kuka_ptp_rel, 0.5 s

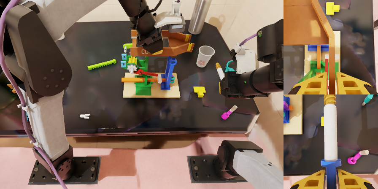R joints -3 45 48 -63 -2 -1, 196 -255 178, 50 0 -86, -1 -100 -1, 10. L joints -35 113 117 -77 23 52, 314 -49 230, 0 -48 -88, -100 0 0, 6. Camera -81 11 547, 57 -1 -82, -1 -100 0

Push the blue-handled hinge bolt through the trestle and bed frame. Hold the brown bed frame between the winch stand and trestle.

R: GRIP(0.0)
L: PTP_REL {A1 -0.05, A2 0.62, A3 0.02, A4 -0.05, A5 0.22, A6 0.35}
L: GRIP(0.0)
